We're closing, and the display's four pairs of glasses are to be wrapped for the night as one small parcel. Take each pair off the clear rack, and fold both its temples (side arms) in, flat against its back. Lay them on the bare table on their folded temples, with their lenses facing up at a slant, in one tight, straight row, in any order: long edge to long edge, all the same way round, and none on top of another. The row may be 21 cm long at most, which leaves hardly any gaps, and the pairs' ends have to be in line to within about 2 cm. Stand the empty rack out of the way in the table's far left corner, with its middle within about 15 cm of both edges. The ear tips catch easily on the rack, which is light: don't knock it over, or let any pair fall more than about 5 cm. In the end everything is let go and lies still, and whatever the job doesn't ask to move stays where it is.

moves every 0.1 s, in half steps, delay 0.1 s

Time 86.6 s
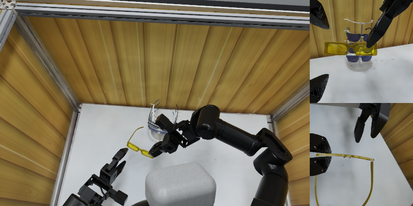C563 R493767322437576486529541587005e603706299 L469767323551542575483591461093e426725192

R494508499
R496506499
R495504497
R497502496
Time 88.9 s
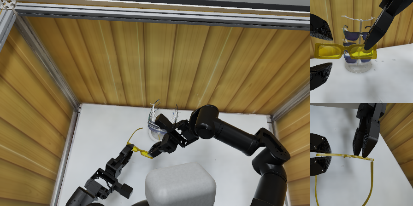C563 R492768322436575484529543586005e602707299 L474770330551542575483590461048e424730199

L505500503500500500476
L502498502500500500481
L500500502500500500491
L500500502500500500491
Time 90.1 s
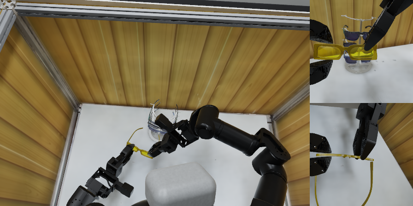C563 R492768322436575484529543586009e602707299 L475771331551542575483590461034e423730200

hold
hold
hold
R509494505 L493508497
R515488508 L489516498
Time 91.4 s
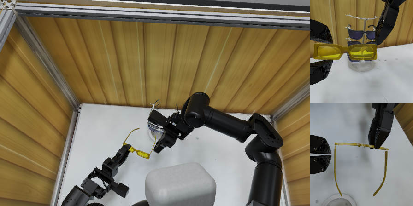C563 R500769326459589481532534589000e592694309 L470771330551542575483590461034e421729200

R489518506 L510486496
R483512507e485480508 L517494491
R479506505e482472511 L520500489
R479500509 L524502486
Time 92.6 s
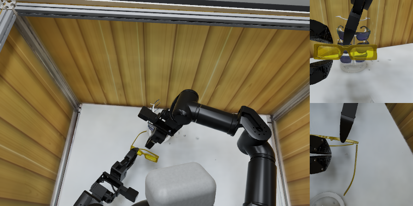C563 R489770332457589483532532589000e583688313 L480770326551542575482590461034e425728196

R484494513504504510500 L520510483
R480496513504504512500 L520506485
R482500511504504512500 L520506487e497492494
R479500505502504512500 L522502488e493492495
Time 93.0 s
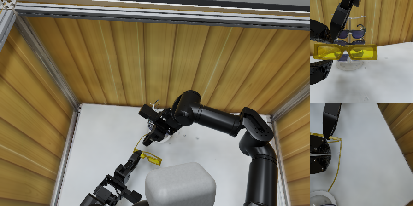C563 R485769335450586487532532589000e585689312 L484772323551542575482590461034e427727194

R479500505504504510500 L526502486
R479504507504504510500 L524498488
R479504505504504510500 L523496490
R486514500501502506500 L515490494
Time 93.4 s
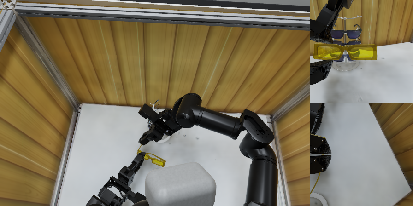C563 R481769337443582491532532589000e586692311 L488771321551542575482590461034e427726193

R491518495501500504500 L510484498e488496502
R504516489 L495488507e477496508
R516514483 L489494506
R522508486 L478498512
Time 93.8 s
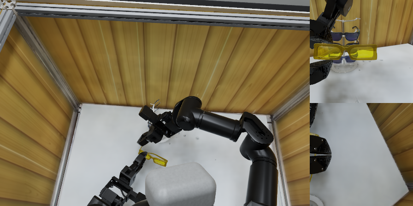C563 R480771336441580492532532589000e588695310 L489769321552542575483590461034e425726194

R522506486 L474500512
R523506482 L472500517
R523504480 L476500514
R521502480 L478502514
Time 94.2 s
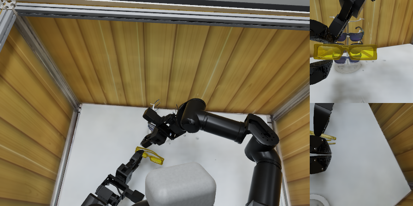C563 R484771334441580492532532589000e592695308 L485769323552542575483590461034e422726195

R521500478 L478500514
R517498489 L481504509
R514498496 L484506503
R513496504 L488508498
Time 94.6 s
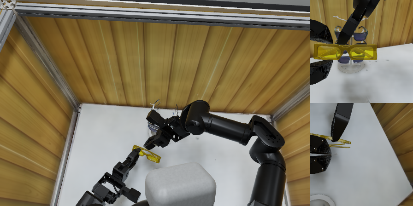C563 R487771332441580492532532589000e596695307 L482769325551542575483590461034e420726197

R515494508 L487512496
R518494509504500499514 L485516504496498503490
R518496509506498497514 L482520513492496503490
R515496508508496497513 L481518519492496503490
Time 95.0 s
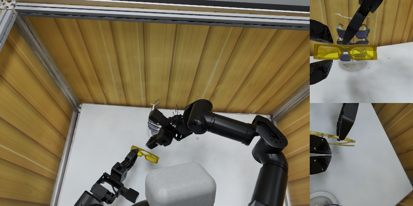C563 R490770333442581493532531590005e598694306 L480772325551544574482590459034e420726197

R517496507508496499506 L481518521494496501490
R519498505508496499500 L481518521494496501490
R519498507508498497500 L479520520492496503490
R515496506508496497500 L481518519492496503490
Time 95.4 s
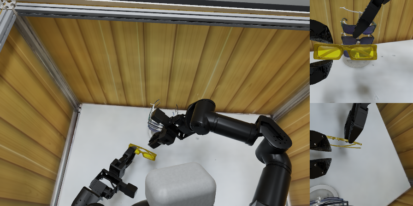C563 R493769335443582496530526592014e600692306 L476775329548548573483587454034e419729201

R517498507508496497500 L481516521492494503490
R514500502 L486512516496496501490
R514500502504498497500 L488512516496496501490
R517500505506496497500 L486516516492496501490
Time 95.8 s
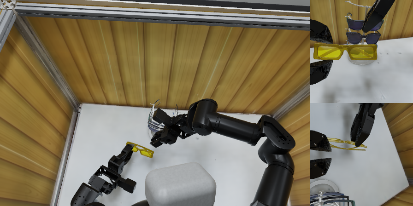C563 R496768336444583498528521594014e602691305 L473778332545552572483585450034e419731204

R519498507508496497500 L485516521490496502490
R519498507508496499500 L483516521492496503490
R517498505508496499500 L483516521492496503490
R519500505508498497500 L483518521492496501490
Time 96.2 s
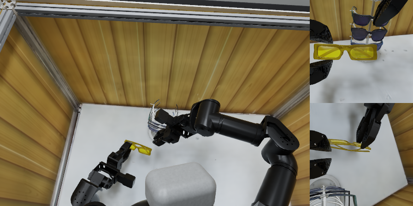C563 R499767338445584501526516595014e604689304 L470782336543557570483581444034e419733208

R517498505508496497500 L483516523492494501490
R517498507508496497500 L483518521490494504490
R511498504 L492510513
R511498502506498499500 L490510516496498501490
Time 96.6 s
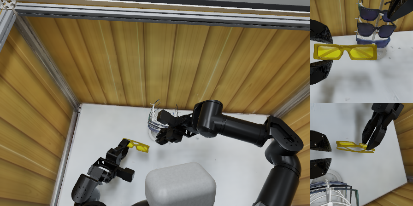C563 R502767340447584504524510596014e606688303 L467785340540562568483577439034e419736213

R517498505508496499500 L487516518492496501490
R519498507508496497500 L483516523490494504490
R519498507508496497500 L487514522490494502490
R519498505510496496500 L487516522490494502490
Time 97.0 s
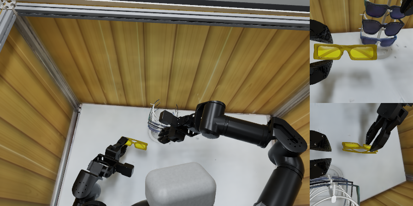C563 R505766341448585508522505597014e608687302 L465788343537567565484573434034e420738217

R519498505508496497500 L485516523490494502490
R517498505508496499500 L486516525490494502490
R513498504506498499500 L491510518494496501490
R515500504506498497500 L493510517494496501490
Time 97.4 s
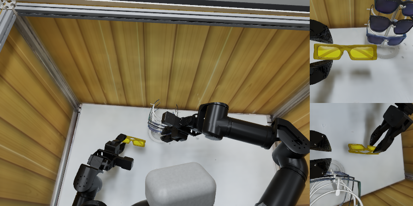C563 R508765343449585511520499598014e611685301 L462791347533572561485568428034e421741223

R517498507508496497500 L491514518490496502490
R524498508510496496500 L488514524490494502490
R521498507510496496500 L488514524490494502490
R519498505510494498500 L487516522488494504490
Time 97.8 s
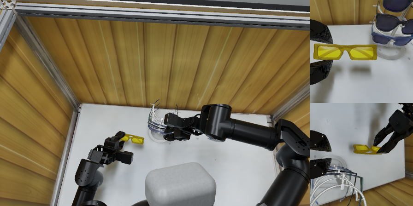C563 R512764345450585515517492598014e613684299 L460793351531576557487563424034e422742229

R519498507508494499500 L488514524490494504490
R519500503506496497500 L491510522492496501490
R515498506508496497500 L491512520490496502490
R513498506510496496500 L489512522490494502490
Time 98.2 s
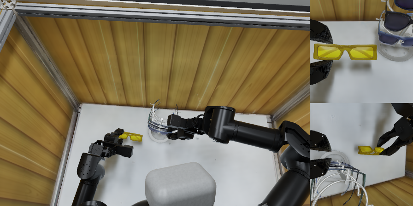C563 R515764347451585519514486598014e616683298 L457796354527581553488557419034e423744235

R515500506508496497500 L492510524490494502490
R513500506508496499500 L491512522490494502490
R513500506508496499500 L493510519492494503490
R511500502506498497500 L493510517492496503490
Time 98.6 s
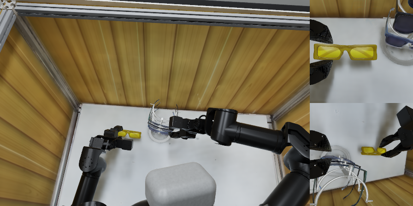C563 R518763349452584523511480597014e618682296 L455798358524585548490551414034e424745242

R509500503506498497500 L496508515494498501490
R509500505506498499500 L494506515494496501490
R508502501 L497506509496496501490
R506502501502498500500 L499504508496498501490
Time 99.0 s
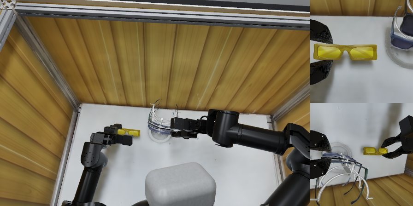C563 R519763350452584526510476597014e619681295 L454800361521587544492547412034e425745247

R505502503504496497500 L497508507494498501490
R505504505 L496506511
R505504503502498500500 L498506511496498501490
R505502503504498499500 L497506509496496501490
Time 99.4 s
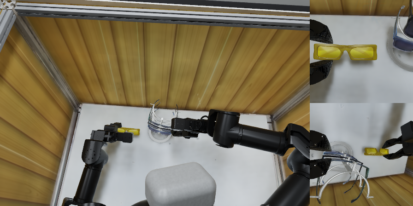C563 R520763351452584527508473596014e619681295 L453801363520588542492544411034e426745250

R507504503 L497504509496496501490
R504502501502498500500 L497504507
R505502503504498499500 L497504507496498501490
R505502505 L497506507
